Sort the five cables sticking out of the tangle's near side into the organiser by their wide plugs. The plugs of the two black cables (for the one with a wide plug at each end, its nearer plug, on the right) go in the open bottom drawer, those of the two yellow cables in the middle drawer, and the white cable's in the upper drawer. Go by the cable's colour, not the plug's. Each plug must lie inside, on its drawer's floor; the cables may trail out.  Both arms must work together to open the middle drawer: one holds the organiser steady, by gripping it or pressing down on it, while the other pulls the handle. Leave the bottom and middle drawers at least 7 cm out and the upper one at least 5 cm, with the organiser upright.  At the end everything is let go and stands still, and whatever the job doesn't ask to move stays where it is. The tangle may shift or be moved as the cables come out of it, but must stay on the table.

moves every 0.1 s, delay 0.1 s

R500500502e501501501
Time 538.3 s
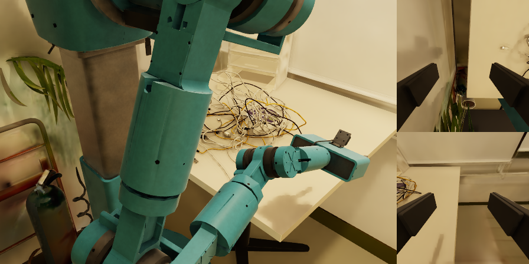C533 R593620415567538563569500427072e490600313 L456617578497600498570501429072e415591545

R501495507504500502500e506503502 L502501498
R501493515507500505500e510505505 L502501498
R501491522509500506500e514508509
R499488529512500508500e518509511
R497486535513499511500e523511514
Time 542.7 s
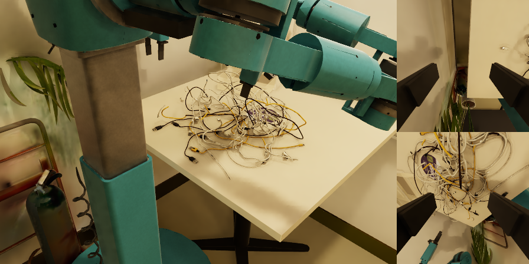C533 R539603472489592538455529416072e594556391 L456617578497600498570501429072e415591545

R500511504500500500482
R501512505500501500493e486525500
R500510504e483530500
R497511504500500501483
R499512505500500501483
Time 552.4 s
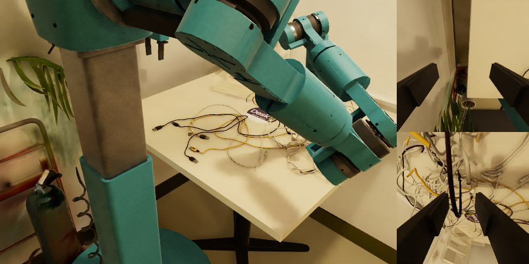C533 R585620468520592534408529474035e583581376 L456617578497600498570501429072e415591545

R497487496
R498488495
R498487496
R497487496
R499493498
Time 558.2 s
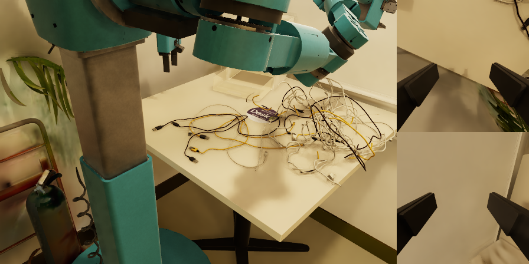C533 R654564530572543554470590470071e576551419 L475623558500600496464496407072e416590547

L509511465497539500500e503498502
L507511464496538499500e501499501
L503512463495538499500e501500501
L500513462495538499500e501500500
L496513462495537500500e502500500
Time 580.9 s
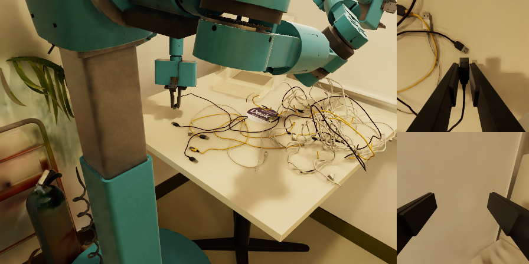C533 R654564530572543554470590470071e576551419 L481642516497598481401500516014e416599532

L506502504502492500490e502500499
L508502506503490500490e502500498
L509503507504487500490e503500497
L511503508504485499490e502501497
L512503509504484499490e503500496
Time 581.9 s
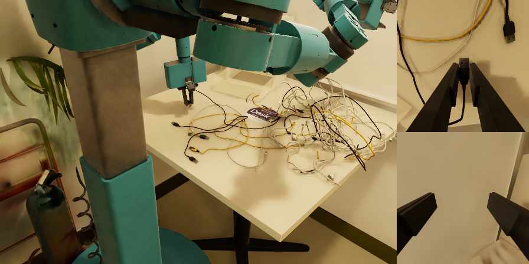C533 R654564530572543554470590470071e576551419 L493644527508600499410507456014e419599529

L517500516506476495490e505500494
L517499516506475494490e506500494
L518497517505475493490e506499494
L518496518505474492490e506499494
L518495517505474491490e506499494
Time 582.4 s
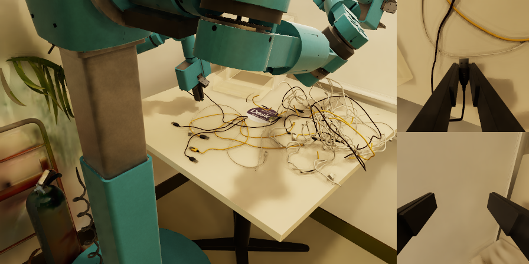C533 R654564530572543554470590470071e576551419 L503643537517597516444523420014e422599526

L518493517505475490490e506499494
L517491518505476489490e506499493
L517490517505476488490e506499493
L517489516504476487490e506499494
L517488515504478487490e506499494
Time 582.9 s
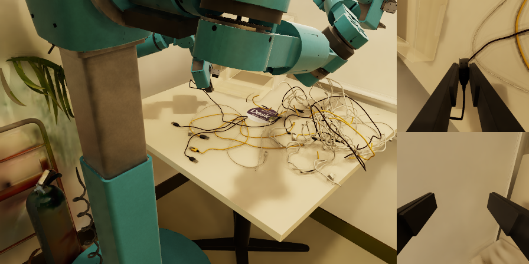C533 R654564530572543554470590470071e576551419 L513638547525590536496538408014e425599522

L516486515504479486490e506499493
L516485513503480485490e505499494
L516484512503481484490e505499494
L515484511503482484490e505499494
L514484510502484485490e505499494
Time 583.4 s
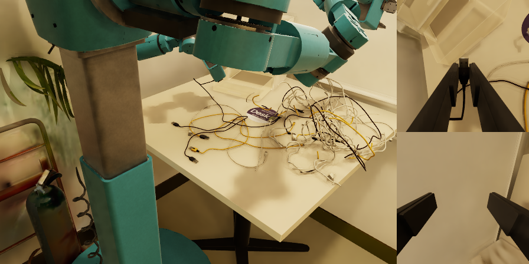C533 R654564530572543554470590470071e576551419 L522629555532578554544538419014e428598519

L514483509502486485490e505499494
L513483507502487485490e504499495
L511483506502488485490e504499495
L511484505501489486490e503499495
L510485503501491487490e504499496
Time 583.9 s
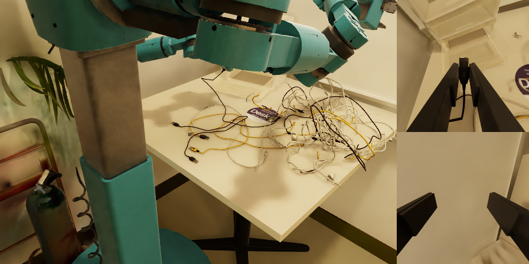C533 R654564530572543554470590470071e576551419 L529620560538565566573522436014e430598516

L509486502501492488490e503499496
L508488502501493489490e503499497
L507488502501495490490e502500497
L506490501500496492490e502500497
L504493500500497494490e502499498
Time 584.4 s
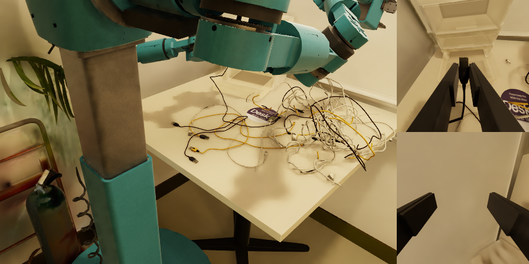C533 R654564530572543554470590470071e576551419 L534612561542555572584505447014e432598514

L503495500501498496490e501500499
L502497500e501499499
Le501500500
hold
hold
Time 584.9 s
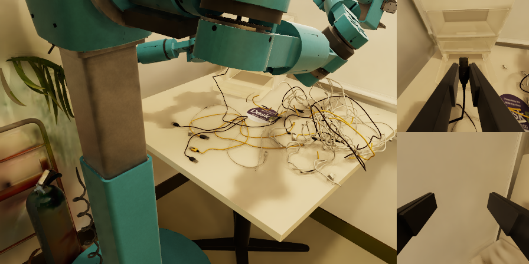C533 R654564530572543554470590470071e576551419 L535611561543552574586501449014e433597514

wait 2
L503504503499500501490e503498503
L512514512497501505490e510490510
L520524525495503509490e518481520
L522529535492503511490e523473527
L518530541489501511490e527465530
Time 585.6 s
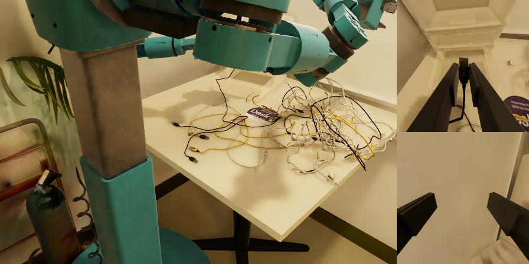C533 R654564530572543554470590470071e576551419 L541620568539562568584506446014e438591520

L513527543486499509490e527461531
L508520540485497507490e525459528
L504512533486495504490e522461523
L502505523488495502490e516469517
L501500513493497501490e509481510
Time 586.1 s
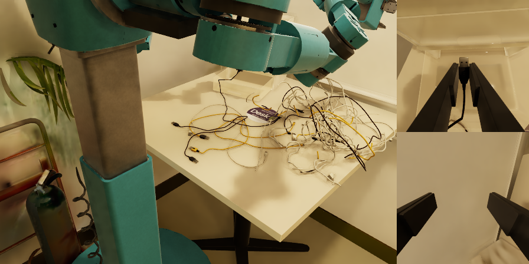C533 R654564530572543554470590470071e576551419 L545633588527582550585503448014e450572534

L500499505e502494504
hold
hold
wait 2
L500506500
L500512500
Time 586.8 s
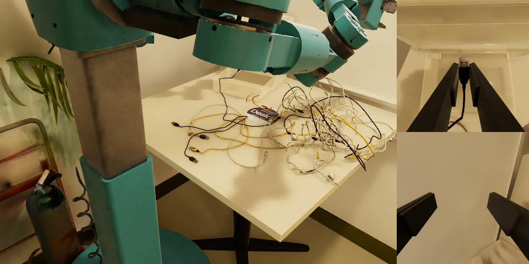C533 R654564530572543554470590470071e576551419 L546633590526584547586501449014e452568536

L500514500
L500513500
L500513500e499498506
L500513500e499497507
L498513502
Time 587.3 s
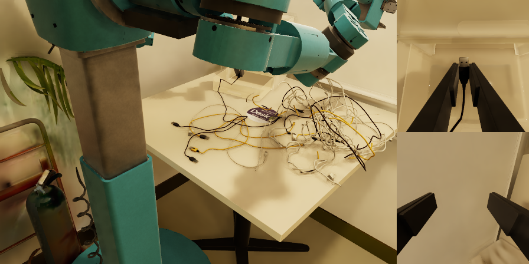C533 R654564530572543554470590470071e576551419 L546641589526585546586501449014e453567536

L499513500
L500513500
L500514500
L500509500
L500506500e500497504
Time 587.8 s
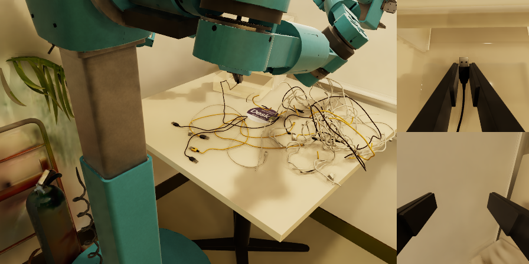C533 R654564530572543554470590470071e576551419 L545648590526585547586501449014e454566535

L500506500e501496504
L499503502500501500519
L500500500500500500519
L500500500500500500511
hold
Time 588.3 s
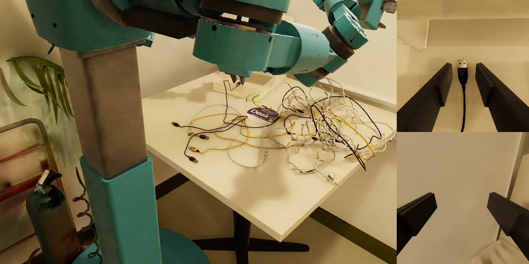C533 R654564530572543554470590470071e576551419 L545650590526585546586501449032e455565536

hold
hold
L502495497
L503491494
L504490492
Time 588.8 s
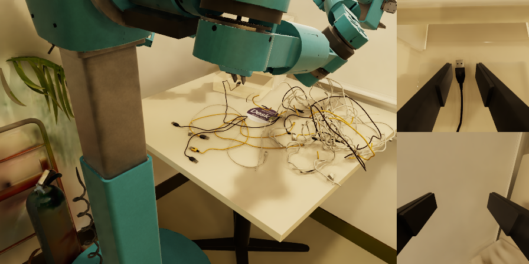C533 R654564530572543554470590470071e576551419 L546648589527584546586501449032e455565535

L505490492
L505490493
L506494491
L506498488
L507500487
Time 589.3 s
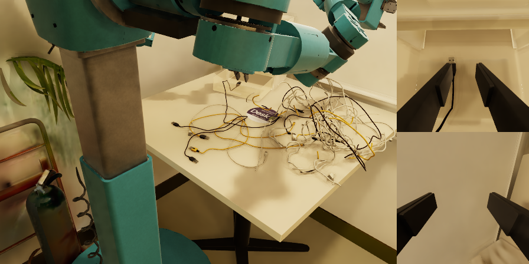C533 R654564530572543554470590470071e576551419 L549644584527585546586501449032e456565534

L507500488
L506500487
L507500488
L506500491
L502499490
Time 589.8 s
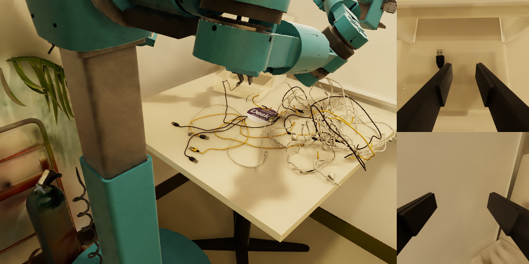C533 R654564530572543554470590470071e576551419 L552644578526585546586501449032e459563530

L498500487
L498501486
L498501487
L498501487
L498501486
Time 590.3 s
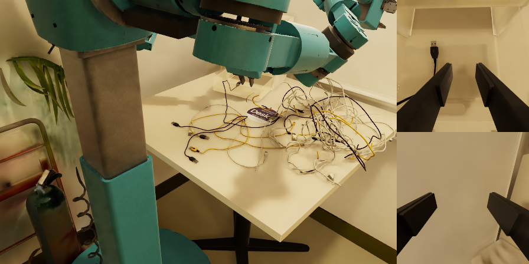C533 R654564530572543554470590470071e576551419 L552643571527584546586501448032e457567529

L496500487
L493501488
L493501488
L493501488
L493501488
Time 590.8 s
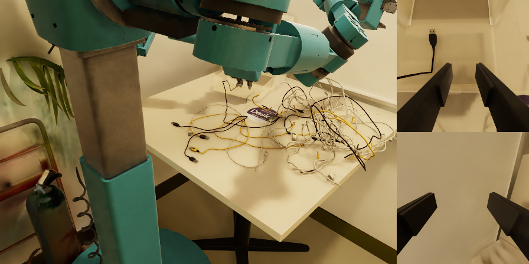C533 R654564530572543554470590470071e576551419 L549643565527584546586501448032e454573528

L493501490
L495501491
L497501495
hold
L500494500
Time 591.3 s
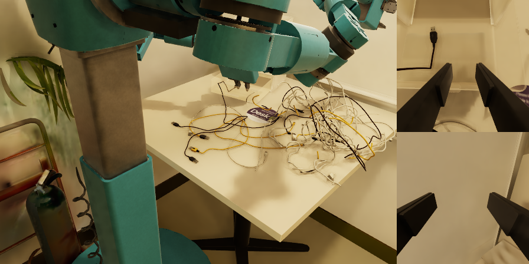C533 R654564530572543554470590470071e576551419 L547643561527584547586501448032e451576527

L501488500
L501487500
L501487501
L501486501
L501486501
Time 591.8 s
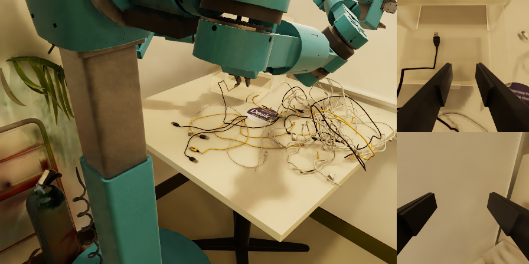C533 R654564530572543554470590470071e576551419 L547638560527585546586501448032e451576528

L501487501
L500492501
L500498500
hold
hold
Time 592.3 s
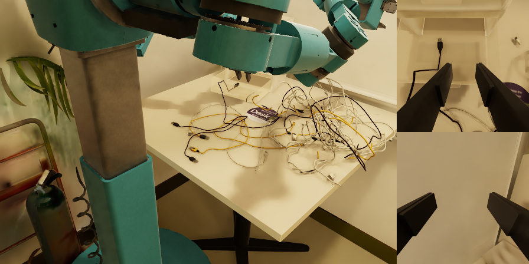C533 R654564530572543554470590470071e576551419 L547633561527584546586501449032e451575529

hold
L499500497500502501500e500501499
L497499490500507503500e498504499
L494498481499512506500e495507499
L490498474498517508500e493509499
L487497469498521508500e490512499
L485497468498523508500e489513498
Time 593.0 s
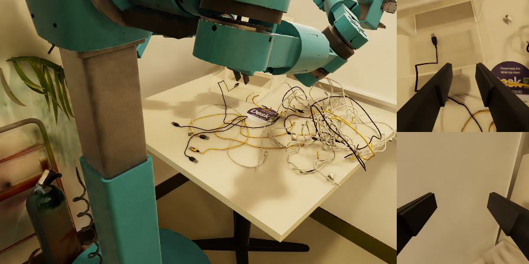C533 R654564530572543554470590470071e576551419 L544632551528588539571508430032e449578529

L484496469498523508500e490511498
L485495473498521506500e491510498
L488496479499517504500e493508498
L492498488499509503500e496504499
L498499496499503501500e499501499
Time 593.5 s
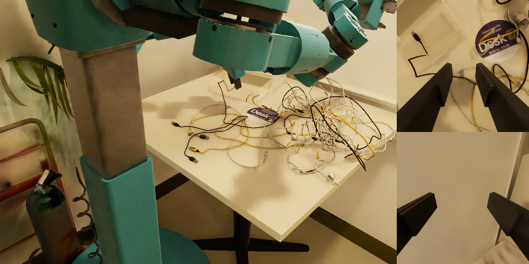C533 R654564530572543554470590470071e576551419 L536630537528592526539513409032e444583528

hold
hold
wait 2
L498502495500502500500e499502498
L494507483500507502500e496507493
L489515468500513504500e493513487
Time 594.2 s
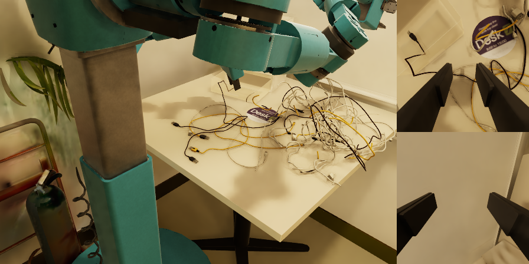C533 R654564530572543554470590470071e576551419 L535631535528593524534513407032e443585526

L484520453499519504500e488519481
L477522441498524505500e483523476
L472522433497527505500e481524472
L468520427496529504500e478525469
L465516423495530503500e476524466
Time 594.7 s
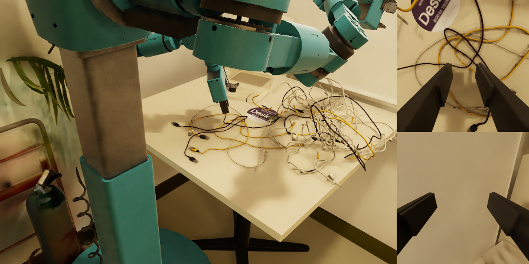C533 R654564530572543554470590470071e576551419 L524641505527596509489512401032e435595515

L464511423494530501500e475522465
L463505427494528500500e475519465
L464500433494526499500e476515467
L468497441494523498500e478512470
L473495453495518498500e482509475
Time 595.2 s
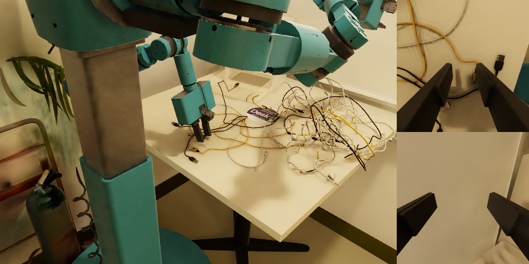C533 R654564530572543554470590470071e576551419 L505644466525596485438503421032e423605497

L480495466496513498500e487506481
L489497480497508499500e492503490
L496499492e499500501
Le501500505
Le501500506
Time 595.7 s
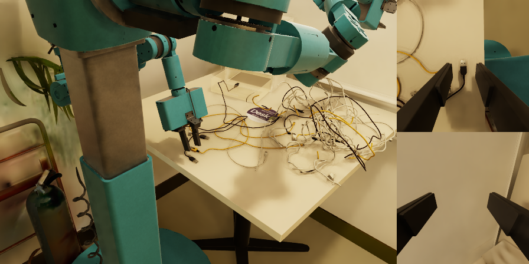C533 R654564530572543554470590470071e576551419 L498643453523594476426501433032e417608488

Le501500506
Le501500506
L500506500502499501500
L500512500503499503500
L500514500503499503500
L500513501503498503500
L499513500503499503500e500498485
L500513500504499503500e500498483
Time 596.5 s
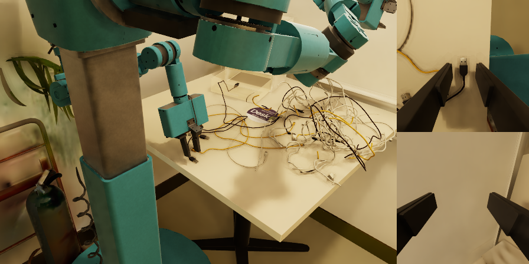C533 R654564530572543554470590470071e576551419 L498649454519596481427501432032e418608486

L500509499502498503500
L500507500
L500508500
L500507500
L500505500e498500491
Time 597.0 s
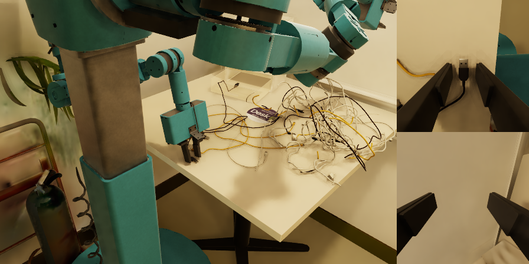C533 R654564530572543554470590470071e576551419 L498654454516597484428501431032e418607482

L500502500501500501468e499499491
L499501499500500501468
L500500500500500500481
L500500500500500500487
L499500501500500501487
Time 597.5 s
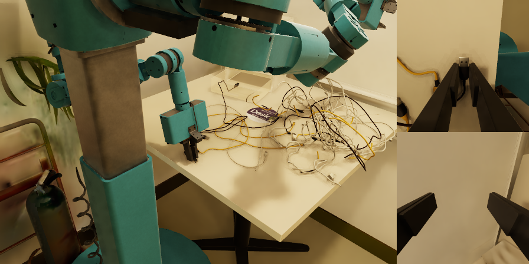C533 R654564530572543554470590470071e576551419 L497654455516598485427502431013e417607481

L500500500500500500487
hold
hold
L500500500500500500514
L500500500500500500508
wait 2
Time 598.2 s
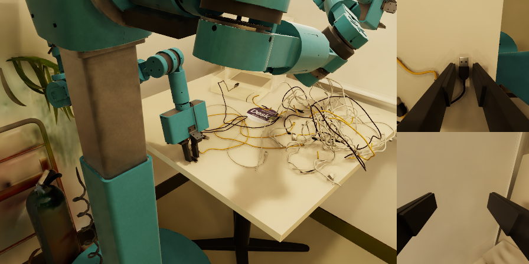C533 R654564530572543554470590470071e576551419 L497654455516598485427501431022e417607481

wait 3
L500501500
L500502500
hold
L500502501
L500502501500500500479e498500494
L500500500500500500479e499500493
L500500500500500500487
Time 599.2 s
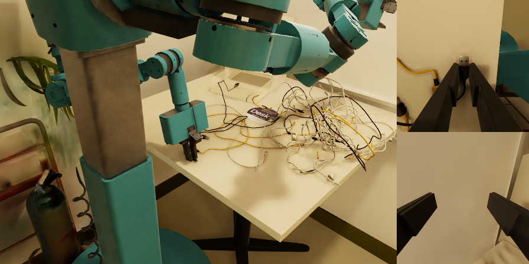C533 R654564530572543554470590470071e576551419 L497654455516598486427502432013e417607481

L500500500500500500487
L501500500500500500487
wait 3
L501494500499500499490
L500488500498499499490
L500487500498499499490
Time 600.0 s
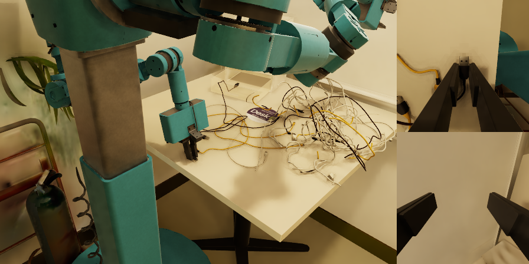C533 R654564530572543554470590470071e576551419 L497652455517597485427502432013e417607480

L501487500
L500490500499500499490
L501490499498500497490
L500487499497499497490
L500486500496499497490
